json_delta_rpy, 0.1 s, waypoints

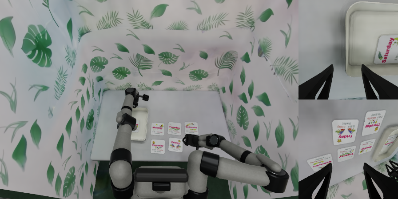R 279 -192 156, 30 38 -87, 1 92 40, 59. L 593 167 94, -5 0 -100, -100 6 5, 52. Camera -107 26 1242, 54 2 -84, 1 -100 -2

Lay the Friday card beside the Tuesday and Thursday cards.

{"done": true}
